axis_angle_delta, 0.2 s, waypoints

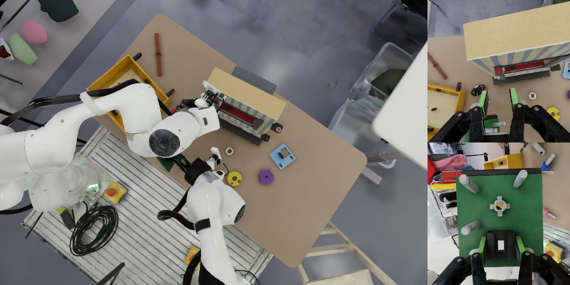R 346 76 229, 6 91 -42, -20 -40 -89, 45. L 542 54 341, 53 6 -85, 7 -100 -2, 36. Camera 361 -111 1267, 11 8 -99, 59 -81 0

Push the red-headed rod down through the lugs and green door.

right position: 0.7 0.4 -1.2; rotation: 0.86 -0.42 -0.30 8.9; gripper: 0.5
left position: 0.0 0.0 0.0; rotation: 0.04 0.16 -0.99 0.1; gripper: 3.6
